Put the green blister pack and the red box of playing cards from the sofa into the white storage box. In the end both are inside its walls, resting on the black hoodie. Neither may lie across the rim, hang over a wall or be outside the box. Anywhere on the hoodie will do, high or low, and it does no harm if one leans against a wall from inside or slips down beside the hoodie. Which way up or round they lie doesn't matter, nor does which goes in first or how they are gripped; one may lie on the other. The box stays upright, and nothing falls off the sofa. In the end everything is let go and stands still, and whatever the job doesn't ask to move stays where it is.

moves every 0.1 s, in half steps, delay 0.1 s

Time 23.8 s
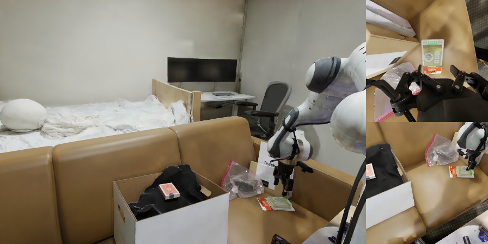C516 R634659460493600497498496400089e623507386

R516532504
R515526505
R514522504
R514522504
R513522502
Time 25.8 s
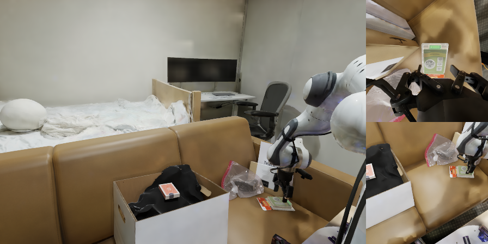C516 R636669460494600495500495400089e624518387

R497498502
R497498502
R497498502
hold
hold
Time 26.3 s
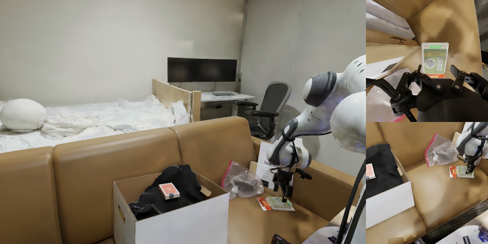C516 R635669461494600495499495400089e624518387

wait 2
R500506500
R500512500
R498514501
R499518503
R499520503
R499518503
R499520503
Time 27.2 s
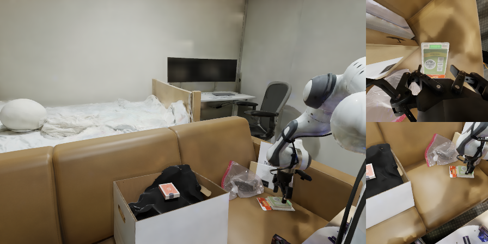C516 R635671460493600495499495400089e624519387

R498522504
R498520504
R498518504
R500518504
R500516504
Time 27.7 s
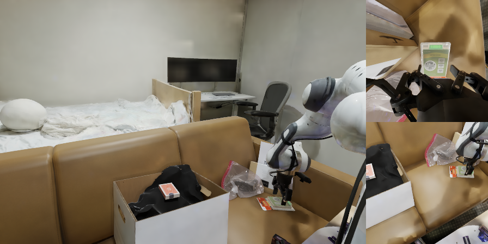C516 R635674460493600495499495400089e624522387

R500516504
R499514503
R498514504
R498514504
R498514504
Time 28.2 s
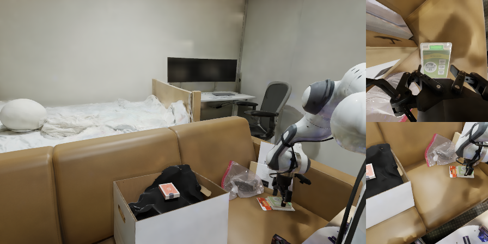C516 R635676460493600495499495400089e624524387

R498514504
R498516504
R498514504
R499514505
R499510505
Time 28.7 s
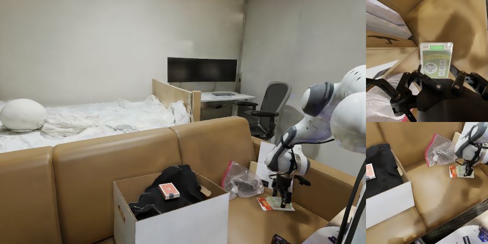C516 R635678460493600495498495400089e624526387

R499508505
R499506503
R499504503
R499504503
R499504503
R499504503
hold
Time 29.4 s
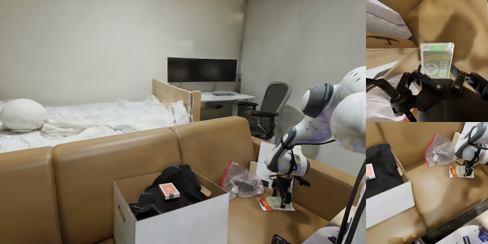C516 R635679460493600495498495400089e624527387

hold
hold
hold
R503500498
R503500498
hold
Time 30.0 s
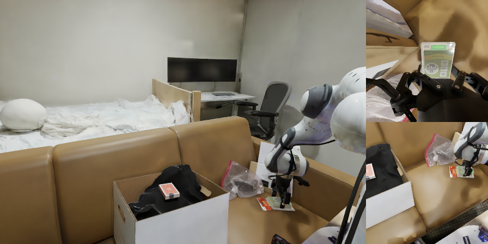C516 R635679461493600495499495400089e623527387

hold
hold
R500498500500500500460
R500498500501500502460
R500498500501500502460
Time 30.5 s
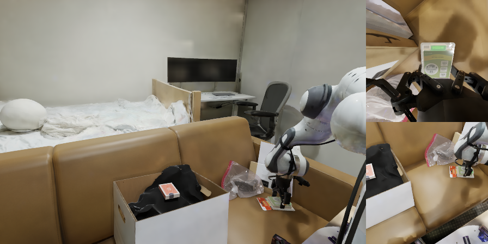C516 R635679460494600495500495400083e623527387

R500498500501500502460
R500498500501500502460
R500498500501500502460
hold
hold
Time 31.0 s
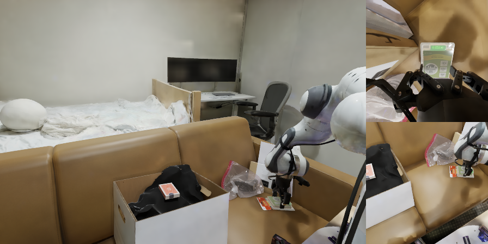C516 R635679460494600495500495400080e623527387

hold
hold
hold
hold
R496498500
R494498501
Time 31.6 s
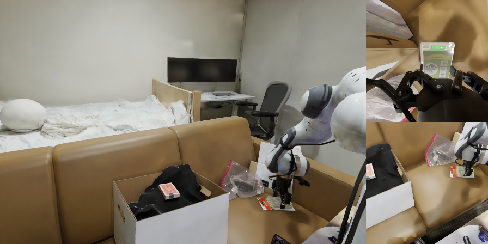C516 R635679460494600495500495400080e623527387

R494498501
R494498501
R496498500
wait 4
R501476497
R502452496
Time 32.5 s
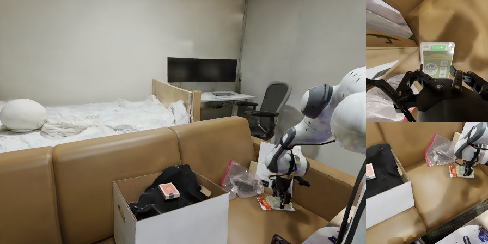C516 R635679461493600495500495400080e623526387

R502408492
R500370488
R483344478
R465332467496502498490
R447350457495508499490
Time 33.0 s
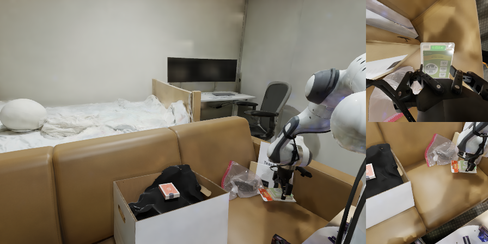C516 R635663462493600497500497400080e624513386

R436372449494514497490
R429400449493516495490
R425418451493518495490
R420432458494518494490
R421438463496520493490
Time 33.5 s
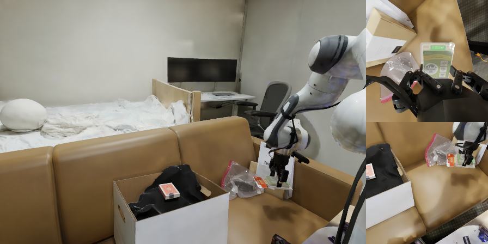C516 R622643457492600495494495400080e619491383

R423440466496520493490
R425440469496520493490
R426438471498520492490
R428438475498520492490
R428438475498520492490
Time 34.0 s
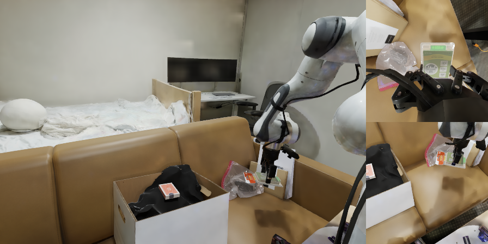C516 R606635451492599494485492401080e610481380

R428440475498520492490
R428440475498520492490
R428440475497520490490
R428440475497520490490
R429440476497520490490
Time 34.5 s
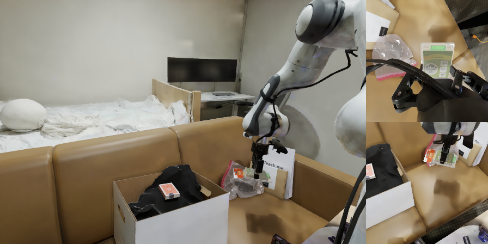C516 R590626447493600493475492404080e601472376

R429440474497520490490
R429442474495520491490
R428442472495520491490
R427446473495522491490
R424448472496522493490
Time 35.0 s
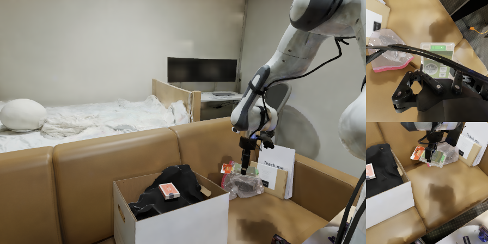C516 R574618442494600493466491406080e592466371

R422450473496520493490
R422454473495520491490
R421456474495520491490
R419458475496520493490
R417462476496520493490
